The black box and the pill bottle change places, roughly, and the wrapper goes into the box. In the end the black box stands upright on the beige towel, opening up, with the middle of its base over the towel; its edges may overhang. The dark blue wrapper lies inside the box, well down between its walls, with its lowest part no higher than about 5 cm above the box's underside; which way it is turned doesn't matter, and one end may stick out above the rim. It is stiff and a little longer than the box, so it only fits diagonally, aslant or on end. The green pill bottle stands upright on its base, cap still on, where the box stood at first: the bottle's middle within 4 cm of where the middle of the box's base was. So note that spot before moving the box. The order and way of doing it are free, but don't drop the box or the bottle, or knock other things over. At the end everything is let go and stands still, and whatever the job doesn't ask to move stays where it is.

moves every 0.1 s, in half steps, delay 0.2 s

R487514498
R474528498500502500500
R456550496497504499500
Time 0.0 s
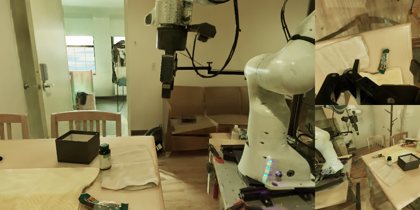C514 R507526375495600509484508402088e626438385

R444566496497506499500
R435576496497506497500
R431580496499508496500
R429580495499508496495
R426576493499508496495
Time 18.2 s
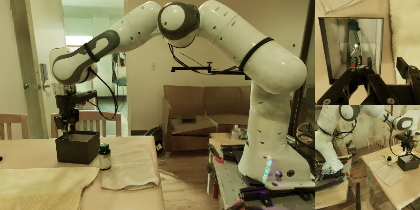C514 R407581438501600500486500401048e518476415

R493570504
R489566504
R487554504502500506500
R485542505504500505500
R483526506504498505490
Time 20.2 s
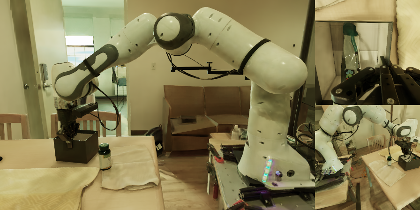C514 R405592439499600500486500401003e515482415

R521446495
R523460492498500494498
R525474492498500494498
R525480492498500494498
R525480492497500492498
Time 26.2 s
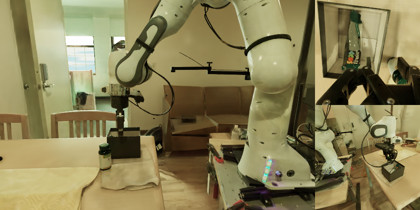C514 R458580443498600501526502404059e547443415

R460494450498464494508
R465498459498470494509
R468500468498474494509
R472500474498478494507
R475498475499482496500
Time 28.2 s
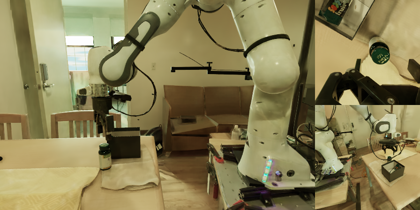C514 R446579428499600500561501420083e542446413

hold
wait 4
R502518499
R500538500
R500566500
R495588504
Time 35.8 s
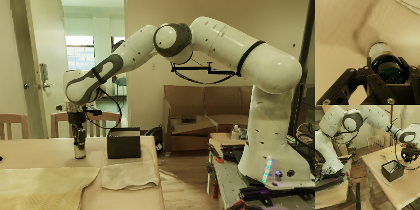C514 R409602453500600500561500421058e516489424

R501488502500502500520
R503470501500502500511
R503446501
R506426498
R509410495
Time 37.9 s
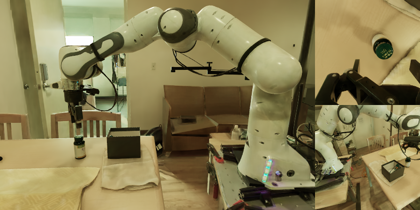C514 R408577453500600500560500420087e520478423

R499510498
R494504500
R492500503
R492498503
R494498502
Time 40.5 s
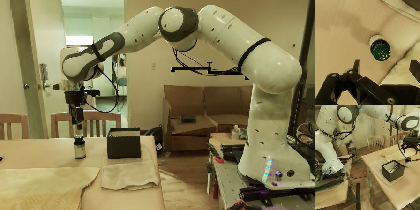C514 R409579453500600500560500420087e520477423

done
